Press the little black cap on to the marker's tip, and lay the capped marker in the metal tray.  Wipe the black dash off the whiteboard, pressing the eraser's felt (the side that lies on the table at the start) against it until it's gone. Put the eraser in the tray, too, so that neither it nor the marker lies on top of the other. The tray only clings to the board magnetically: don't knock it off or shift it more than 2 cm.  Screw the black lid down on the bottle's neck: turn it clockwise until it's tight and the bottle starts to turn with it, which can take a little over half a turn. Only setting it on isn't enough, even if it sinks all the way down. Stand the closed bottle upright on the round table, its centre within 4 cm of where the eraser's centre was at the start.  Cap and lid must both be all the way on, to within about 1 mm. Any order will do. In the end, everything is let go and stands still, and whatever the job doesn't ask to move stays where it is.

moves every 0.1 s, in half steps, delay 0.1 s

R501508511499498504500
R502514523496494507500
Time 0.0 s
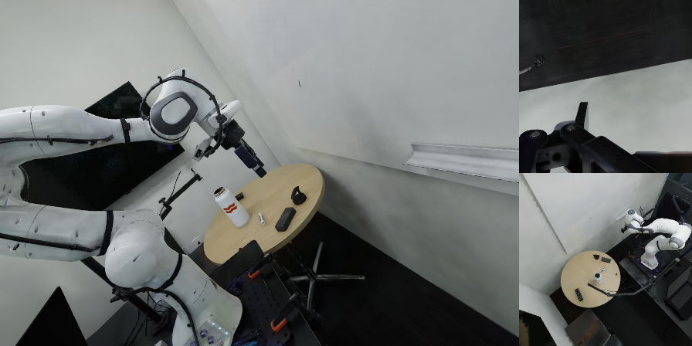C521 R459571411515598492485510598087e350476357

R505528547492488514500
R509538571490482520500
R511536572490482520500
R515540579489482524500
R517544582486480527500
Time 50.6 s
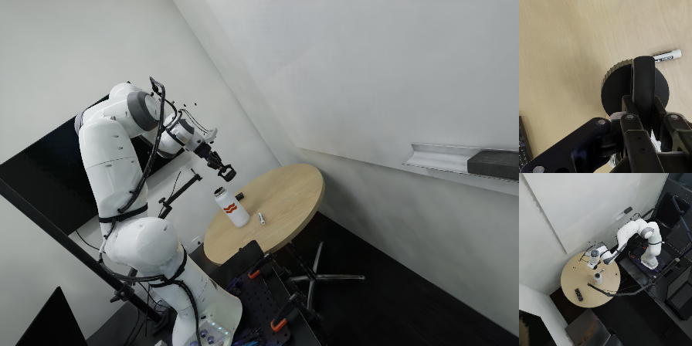C521 R390589529515599505500505400017e397486414

R407492507490450522490
R428494513494460521490
R436498520495466519490
R444502522495470519490
R448502523495474519490
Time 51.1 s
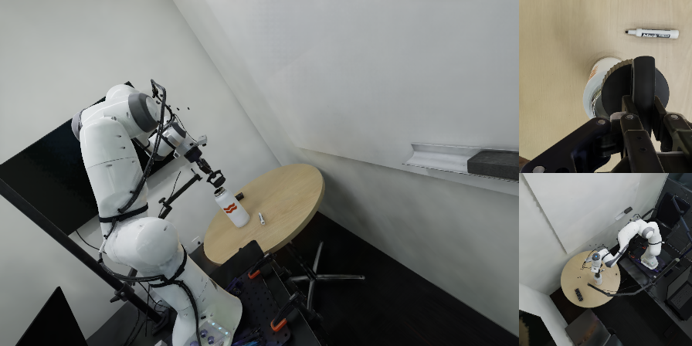C521 R376588527509600502529499404017e396486414

R456502525497480520490
R464506525499486518490
R472510525500490516490
R474512526500492516490
R474514526500492515490
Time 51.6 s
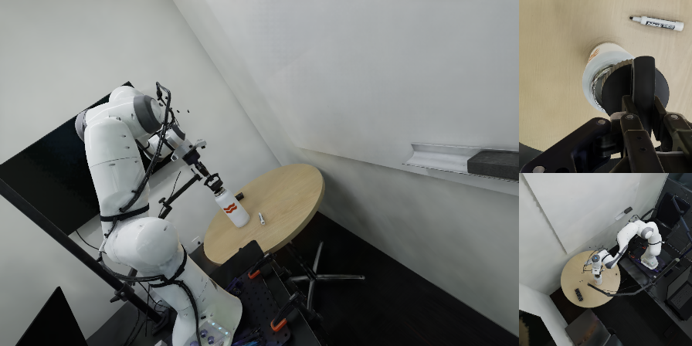C521 R372590526507600500536497407017e397487416

R475510528500494515490
R479510530503494513490
R481510530503496513490
R481510530503496511490
R481508530503496511490
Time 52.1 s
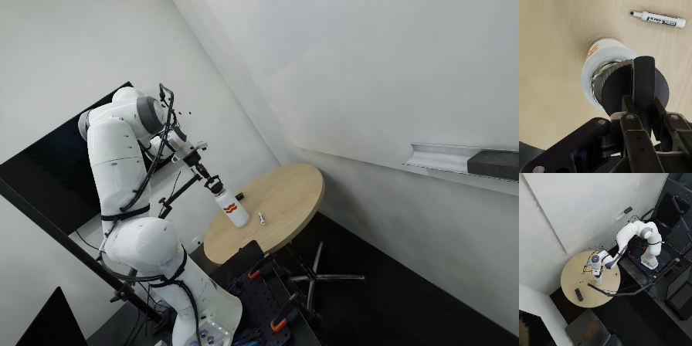C521 R370592526505600499538497408017e398489417

R483508531503496511490
R484508529503496511490
R484508529503496511490
R484508529503496511490
R486508527503498511490
R488506520502500509490
R493502510500500506490
R497498503
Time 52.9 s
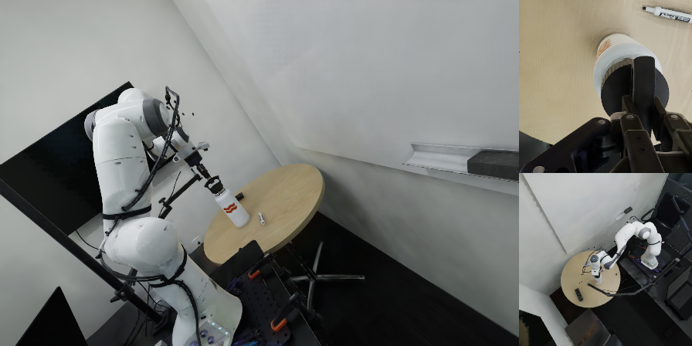C521 R369594529501600500539499408017e399491419

R498492501
R498488501
R500490500
R501492496
R504496495
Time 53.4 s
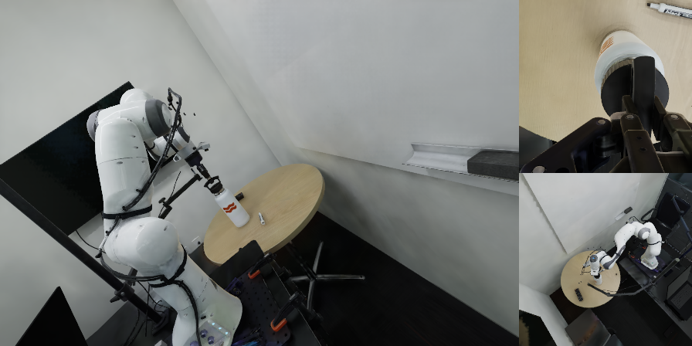C521 R368594530499600500540500408017e399492420

R504496495
R504496495
R504496495
R504498493
R504500493
R502502492
R502504492
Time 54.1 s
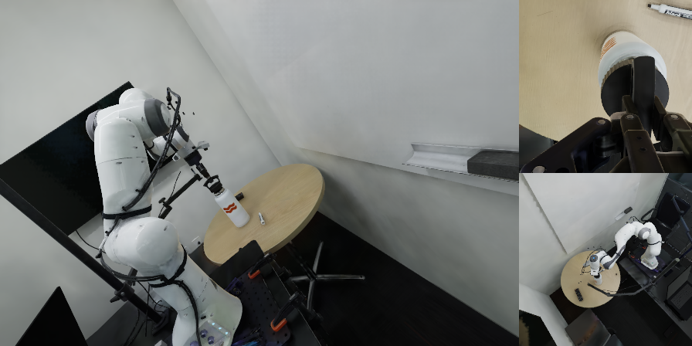C521 R368593530500600500540500408017e399491419

R504504493
R503504497
R503502497
hold
hold
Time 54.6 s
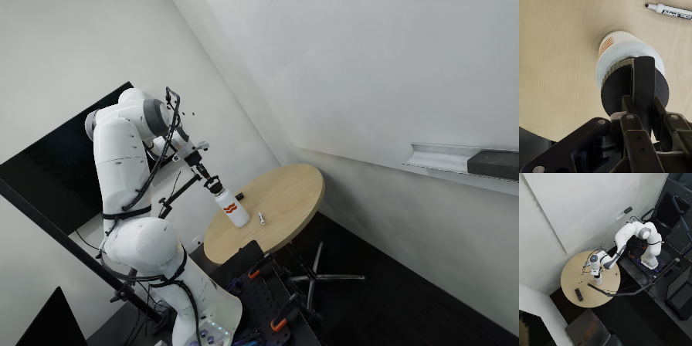C521 R368593529500600500540500408017e399491419

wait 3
R500504500
R502506499
R502510499
R500512500
R499514502
R499516502
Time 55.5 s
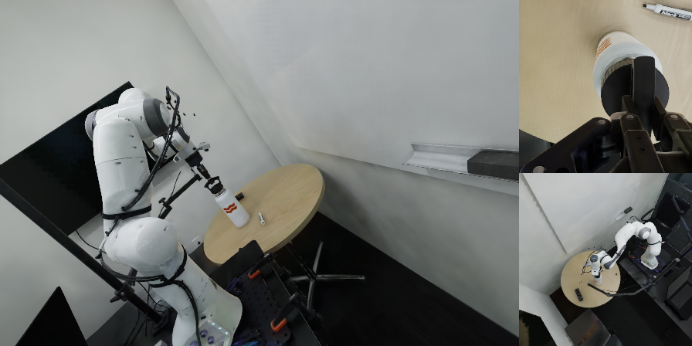C521 R369594529500600500539500408017e399491419

R499520502
R499522504
R499524504
R498524506
R498526508
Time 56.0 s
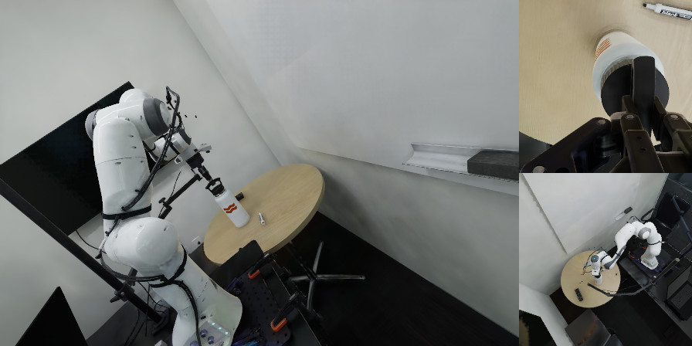C521 R369597528500600500539500408017e399491419

R495526509
R495528509
R495530511
R495526509
R496526507
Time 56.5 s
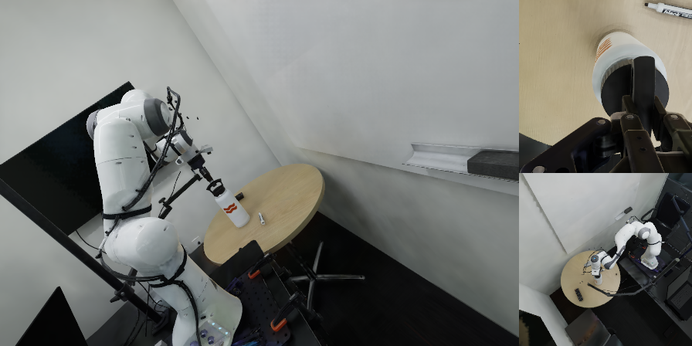C521 R369598528499600500539501408017e399491419

R496526505
R496524505
R496524505
R500500500500500500490
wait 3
R502504501500512500490
R500508500500524500490
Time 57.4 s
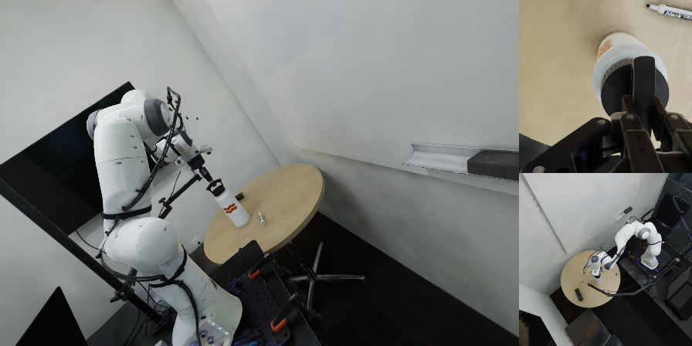C521 R369599529500600501540501408017e399491419

R500508500500560500490
R500508500500592500490
R500508500499612502490
R501508498499622502490
R501508498500626500490
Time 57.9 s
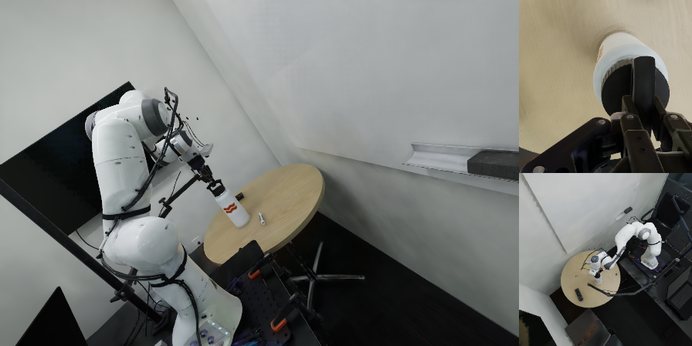C521 R369599529499600501486501401017e397491419

R499508498500628500490
R499508498498630499490
R499508498500630500490
R499508498500630500490
R499508498499628502490
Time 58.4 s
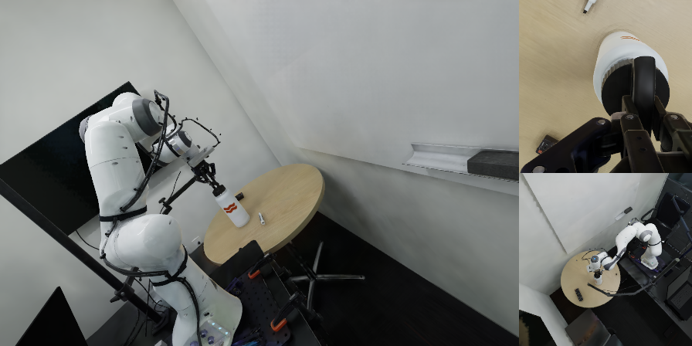C521 R369599529500600501417500444017e393489419

R499514498499606502490
R499518496500584500490
R498520491498564501490
R497520489496554501490
R496520486496536501490
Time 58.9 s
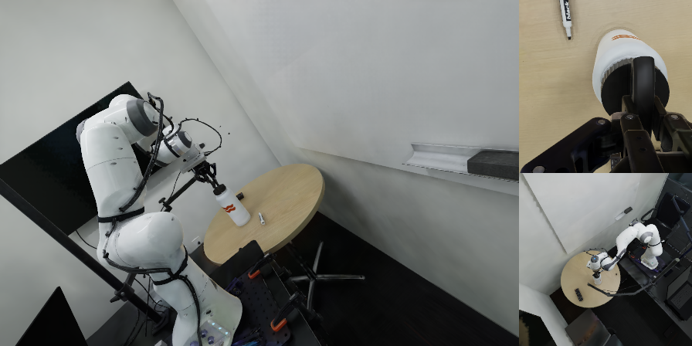C521 R370599530500600502400500493017e390489419

R500500500500500500490
R500500500500500500490
hold
hold
hold
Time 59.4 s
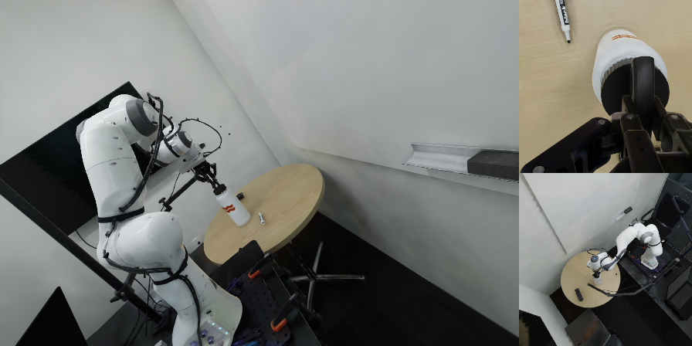C521 R370599530500600502400500496017e390489419

R500492500
R500486500
R500466500
R500448500
R510432494
R520418489
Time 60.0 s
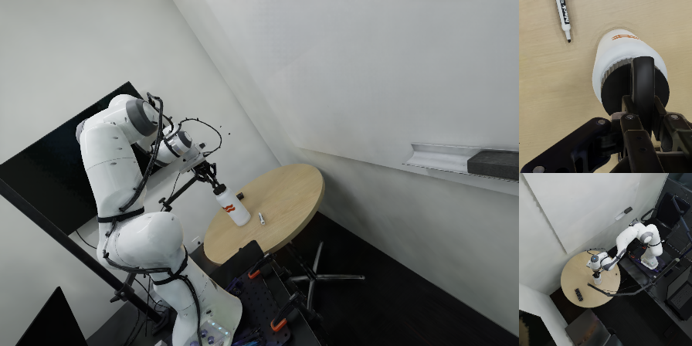C521 R370598530500600502400500495017e390489418

R540420476500502500490
R558428464498504499490
R572442450
R579456441498504501490
R560464448
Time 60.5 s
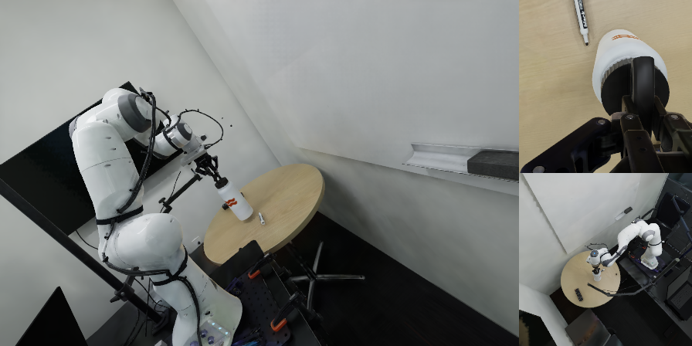C521 R382591527500600502400500497017e392484413

R558464448500504500490
R560464450
R545464459502502501490
R553464459502504501490
R562464457
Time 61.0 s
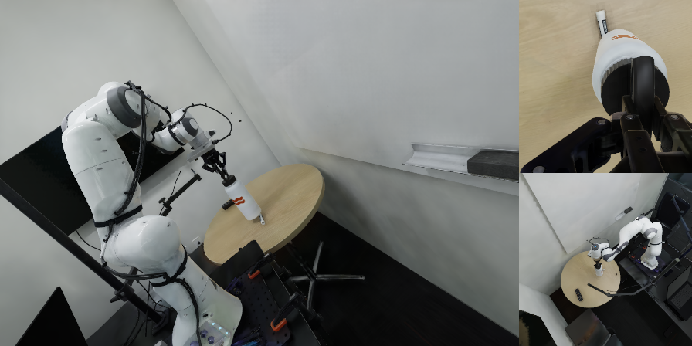C521 R394591519500600499400500500017e394481407

R549464466
R555466459
R557466452
R542468460
R547470451
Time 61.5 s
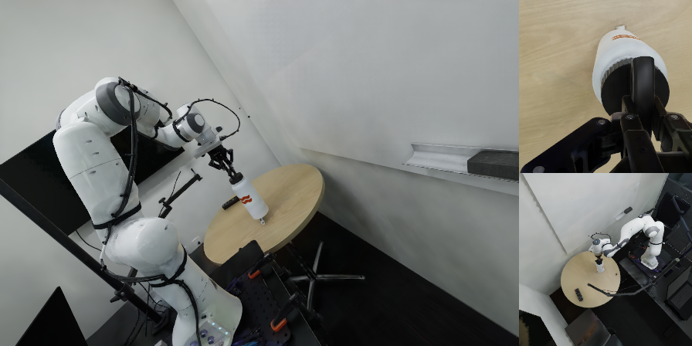C521 R404590512499600499400499501017e394478402

R549470445
R536470452
R542472445504496499490
R548472441505494497490
R538472453505494497490
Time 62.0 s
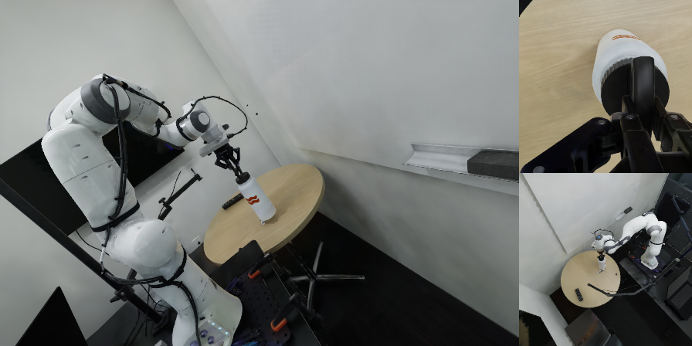C521 R415591502499600498400499500017e394475396

R544472448504496499490
R547472445504494499490
R536472454504496499490
R543472450505496497490
R541474451505496497490
